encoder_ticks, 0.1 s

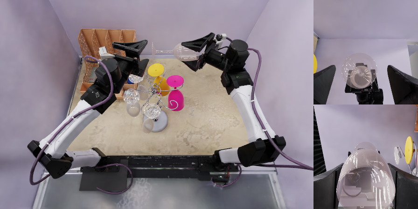R joints 10 78 84 -6 -44 91, 349 -96 463, 59 81 -1, -3 1 -100, 69. L joints -39 71 80 -9 -19 -90, 337 62 470, 94 -34 0, 0 -1 100, 88. Camera -161 11 951, 49 0 -87, 0 -100 0
2160,2940,3004,1980,1552,3086,69,1608,2856,2960,1946,1834,1030,88

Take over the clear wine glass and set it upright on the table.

2061,2957,3042,1865,1502,2956,28,1660,2840,2974,1877,1901,1130,88
